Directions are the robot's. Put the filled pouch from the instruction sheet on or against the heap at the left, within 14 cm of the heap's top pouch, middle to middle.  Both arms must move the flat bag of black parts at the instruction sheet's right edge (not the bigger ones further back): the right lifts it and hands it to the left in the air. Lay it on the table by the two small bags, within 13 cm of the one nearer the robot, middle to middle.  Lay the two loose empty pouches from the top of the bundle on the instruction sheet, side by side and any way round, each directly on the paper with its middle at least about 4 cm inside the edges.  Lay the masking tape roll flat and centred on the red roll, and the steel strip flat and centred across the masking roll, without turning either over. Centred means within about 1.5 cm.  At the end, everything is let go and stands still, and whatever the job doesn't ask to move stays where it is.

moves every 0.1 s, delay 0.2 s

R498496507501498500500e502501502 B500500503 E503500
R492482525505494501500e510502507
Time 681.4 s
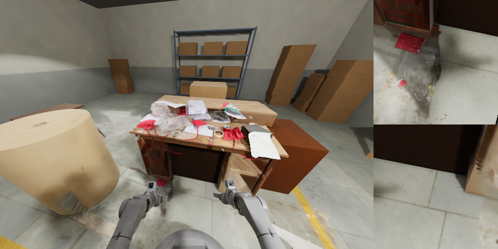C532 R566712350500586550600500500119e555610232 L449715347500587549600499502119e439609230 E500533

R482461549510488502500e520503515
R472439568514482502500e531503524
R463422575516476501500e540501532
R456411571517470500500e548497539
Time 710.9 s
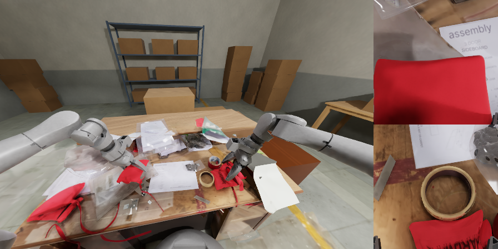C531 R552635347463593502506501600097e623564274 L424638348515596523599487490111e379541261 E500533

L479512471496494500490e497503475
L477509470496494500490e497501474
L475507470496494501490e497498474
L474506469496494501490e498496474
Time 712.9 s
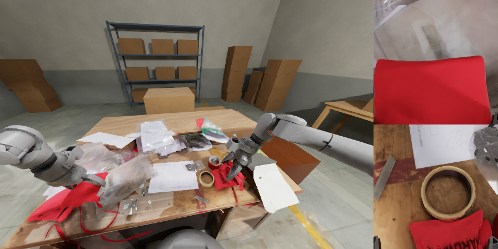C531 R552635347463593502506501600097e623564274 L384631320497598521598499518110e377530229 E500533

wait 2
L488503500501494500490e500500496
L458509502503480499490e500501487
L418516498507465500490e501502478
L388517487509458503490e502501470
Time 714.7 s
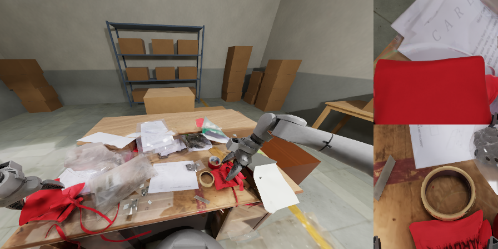C531 R552635347463593502506501600097e623564274 L335637311476593526569498572110e378529216 E500533

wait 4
L498500501e500501500
L492499503501500501490e500505501
L483499506502499502490e500510501
L478499510504499502490e500515502
L472498513505498503490e500520504
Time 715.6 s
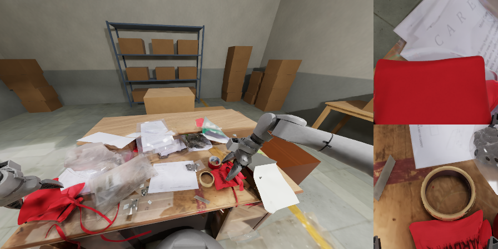C531 R552635347463593502506501600097e623564274 L332636312474593527569498573110e378531216 E500533

L470498514505498503490e500523507
L469499516505497503490e500526511
L470501517504497502490e501527515
L473502520504497501490e501527519
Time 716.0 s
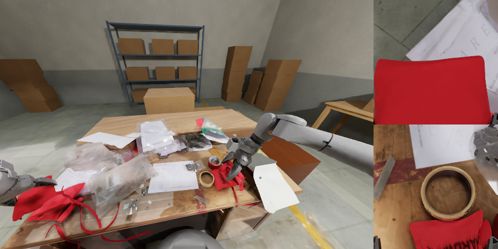C531 R552635347463593502506501600097e623564274 L320637315468590530567499575110e378538218 E500533

L477502522504497501490e501525522
L482504523503498500490e501523525
L487506524502499499490e502521528
L491504525502499498490e502517529
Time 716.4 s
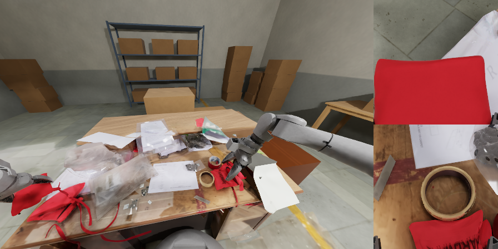C531 R552635347463593502506501600097e623564274 L308639320464588531563499577110e378548226 E500533

L496503526502499498490e502513529
L500502524501499498490e502509527
L502501522e502506525
L503500519501500497490e501503522
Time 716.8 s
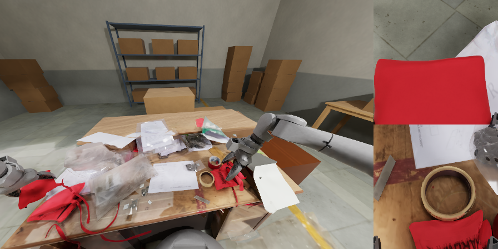C531 R552635347463593502506501600097e623564274 L304643327464588530562498578110e379555236 E500533

L504500514e501501518
L503499509e501500511
L503500504e500500506
L503501501
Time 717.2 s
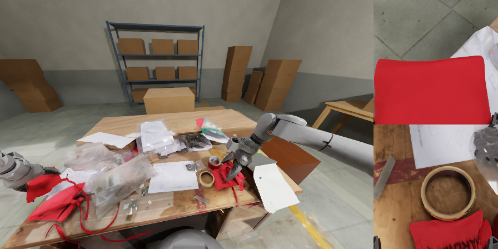C531 R552635347463593502506501600097e623564274 L304643333466589531562496579110e379556244 E500533

L502502500
L503502500
L502501500
hold
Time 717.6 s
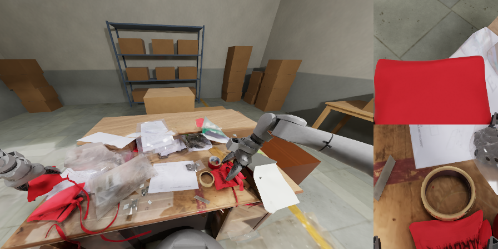C531 R552635347463593502506501600097e623564274 L304643334466589531562496579110e379556244 E500533

hold
L501517503e501501505
L503547506e503508511
L500553504e505511512
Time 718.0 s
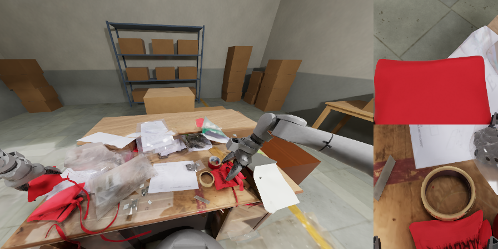C531 R552635347463593502506501600097e623564274 L304643333466589531562496579109e379556244 E500533

L500530502e503507508
L498506502
L497499501
L498500500
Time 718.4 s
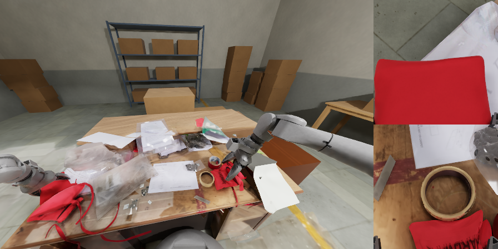C531 R552635347463593502506501600097e623564274 L306659335467589531562496578109e380559247 E500533

L498499500
L497499500
L498500500
hold
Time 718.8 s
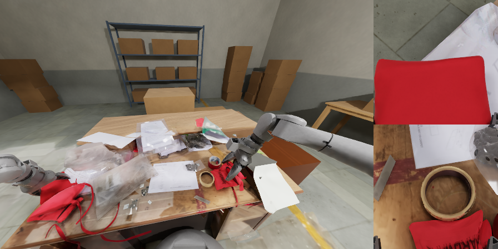C531 R552635347463593502506501600097e623564274 L306659335467589531562496578109e380559247 E500533

L500500500499500500514
L500500500499500500511
L500499499500500500509
L500501498
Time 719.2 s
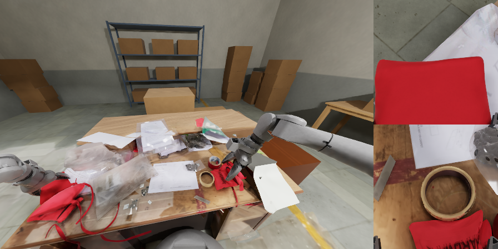C531 R552635347463593502506501600097e623564274 L306659336467589531562496578111e380559248 E500533

L501501499
hold
hold
hold
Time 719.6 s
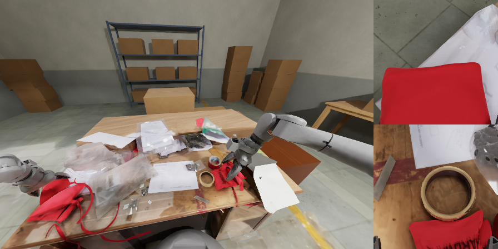C531 R552635347463593502506501600097e623564274 L305659336466589531562496579119e380559248 E500533

hold
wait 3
L502497499e500500499
L506487498500499499500e500501494
L511475496e500502489
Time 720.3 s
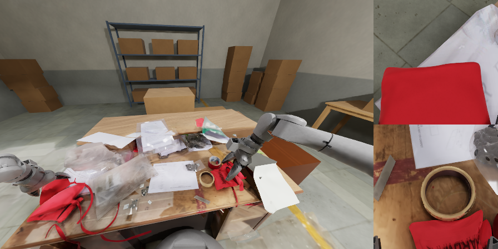C531 R552635347463593502506501600097e623564274 L305659336467589531562496578119e380559248 E500533

L513467492e500503485
L511464487e500504484
L508468487499502501500e500503487
L505479491e500502491
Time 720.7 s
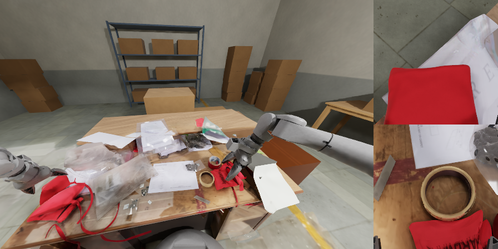C531 R552635347463593502506501600097e623564274 L309647333467589531561495579119e380560243 E500533

L502492495e500501496
L501499499
hold
hold
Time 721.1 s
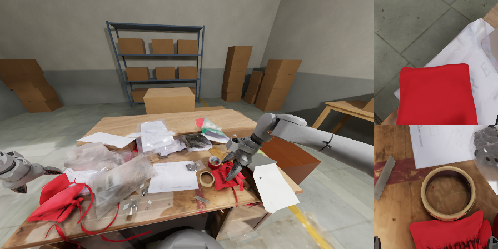C531 R552635347463593502506501600097e623564274 L310639330466589530562497578119e380560239 E500533

hold
L499492503501501501500e499497498
L498471512504503503500e496488494
L501444524507506506500e493476490
L509424535508510509500e492466489
L526417542507514510500e492459492
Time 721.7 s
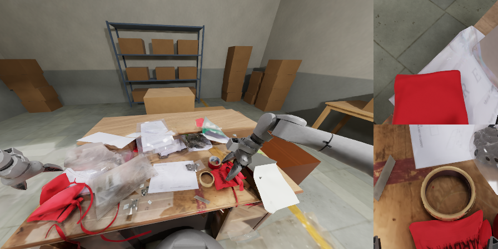C531 R552635347463593502506501600097e623564274 L311635332466588533564495577119e380559238 E500533

L548421547506517508500e494455496
L566435545503519506500e496455501
L574454537501518505500e499460505
L567471527499515503500e500469506
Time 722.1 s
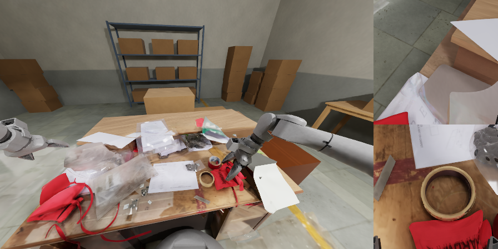C531 R552635347463593502506501600097e623564274 L325601352467579551579494561119e377543235 E500533

L546488515498510501500e501481507
L518495506499504501500e501492503
L504499502
hold
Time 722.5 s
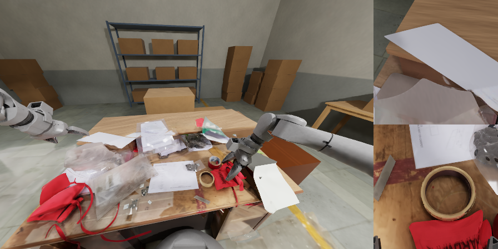C531 R552635347463593502506501600097e623564274 L347590362474579556589497546119e377532237 E500533

L501499501
hold
hold
L500501502e500502500
L499506505e500505502
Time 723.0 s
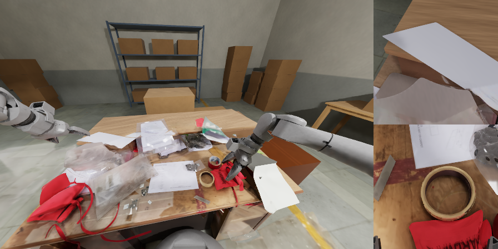C531 R552635347463593502506501600097e623564274 L348590362474579556589497545119e377532237 E500533

L498513509502500500500e500510503
L498517516503500500500e500515505
L503524521503501500500e500519510
L508520530505502500500e501522514
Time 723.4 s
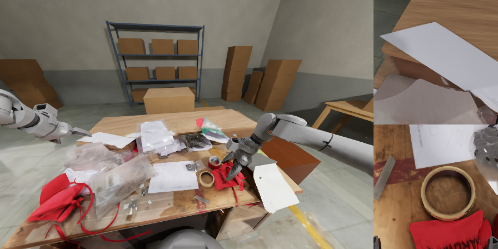C531 R552635347463593502506501600097e623564274 L347595364474578556589497545119e377534238 E500533

L515520538505504500500e502523518
L524517545506506500500e503523523
L531510552508507500500e504521526
L539506555508509501500e506519528
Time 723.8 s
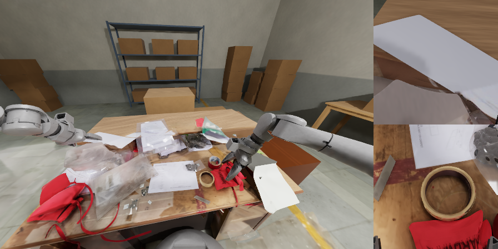C531 R552635347463593502506501600097e623564274 L351608375476577559591497541119e377542245 E500533

L545499556508510502500e507516530
L549492555508511503500e508513530
L548488551508511503500e508509528
L543485543507510502500e507506524
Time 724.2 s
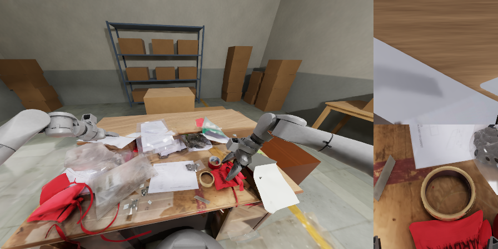C531 R552635347463593502506501600097e623564274 L367614395482571568596497528119e379549255 E500533

L533486532506508502500e506503519
L521489520504505502500e504502511
L509494509e502501506
L503497504
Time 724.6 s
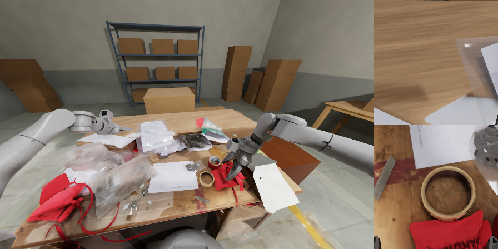C531 R552635347463593502506501600097e623564274 L380611409488566574599499517119e381552264 E500533

hold
hold
hold
hold
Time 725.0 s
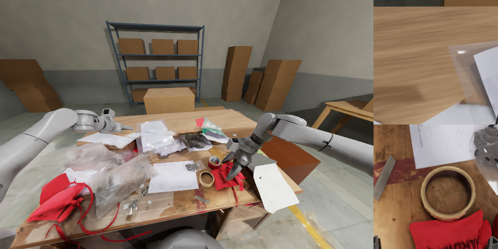C531 R552635347463593502506501600097e623564274 L383609411489564576599499515119e381552265 E500533

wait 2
L501504504500500500494
L502507509500500500494
L502505511500500499488
L502503513501499499488
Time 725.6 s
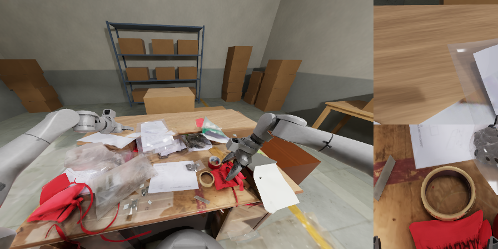C531 R552635347463593502506501600097e623564274 L383610412489565576599500515116e382553266 E500533

L501505513501499500488
L502505512500500500488
L502503511500500499488
L501503511501500499488
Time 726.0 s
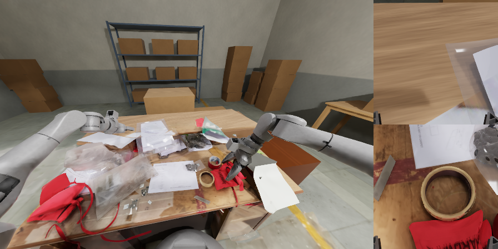C531 R552635347463593502506501600097e623564274 L384614416489565575599500515095e384554270 E500533

L502504509501500500488
L501503508500500500488
L501503508500500500488
L500502508501499500488
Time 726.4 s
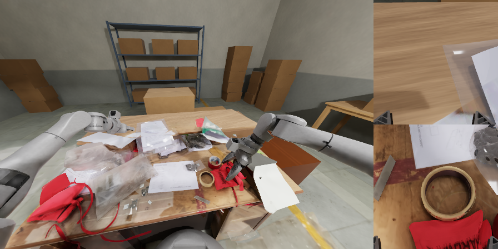C531 R552635347463593502506501600097e623564274 L384616420489565576599499515076e385555273 E500533

L501502507501499500488
L501502506500500500488
L500502505500500500488
L500501505500500499488
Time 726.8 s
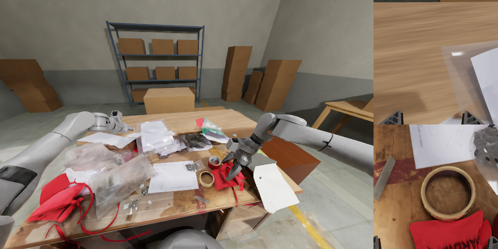C531 R552635347463593502506501600097e623564274 L385618423489565576599500515053e386555276 E500533

L500502504500500499488
L500501504501499500488
L500501504501499500488
L500502503500500500488
